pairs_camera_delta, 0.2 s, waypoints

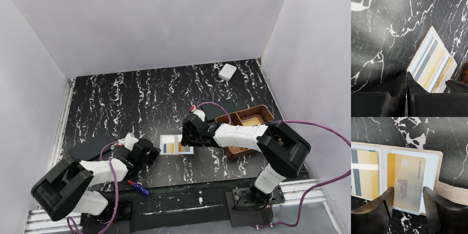R 54 112 943, -30 3 95, 95 6 29, 42. L -84 151 943, 20 -25 95, 51 -80 -32, 0. Camera 891, -2 -54 -84

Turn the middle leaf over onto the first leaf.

R: position x=+2 y=-1 z=+1 rotation rx=+0.2 ry=+0.6 rz=+0.3 grip=+2 | L: position x=-1 y=+7 z=+7 rotation rx=-1.1 ry=-1.3 rz=+0.1
